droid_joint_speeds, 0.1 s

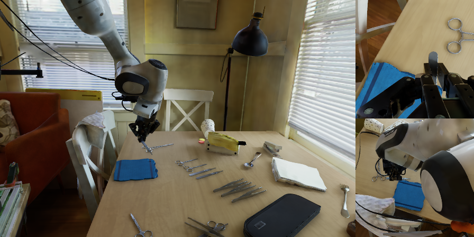R joints 20 24 2 -123 40 146 71, 514 277 91, -6 39 -92, 99 14 0, 12. Camera 252 -579 432, 43 86 -27, 90 -44 3

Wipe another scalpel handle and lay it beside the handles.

[-0.12, 0.12, -0.09, 0.26, -0.31, -0.33, -0.35, 1.00]
